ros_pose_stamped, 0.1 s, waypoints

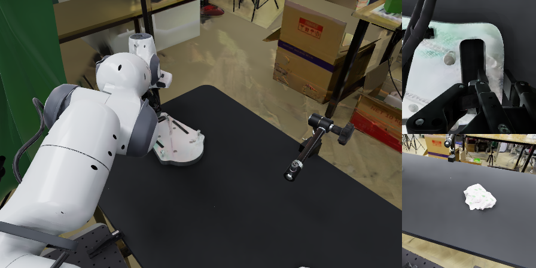R 482 621 22, -1 -1 -100, -4 100 -1, 22. Camera 114 -258 817, 41 60 -68, 83 -56 0
pose: {position: {x: 0.4824, y: 0.6213, z: 0.0219}, orientation: {x: 0.021, y: -1.000, z: 0.004, w: 0.003}}
gripper: {position: 0.0216}

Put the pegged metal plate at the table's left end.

pose: {position: {x: 0.4820, y: 0.6202, z: 0.0188}, orientation: {x: 0.027, y: -1.000, z: 0.001, w: 0.002}}
gripper: {position: 0.0338}
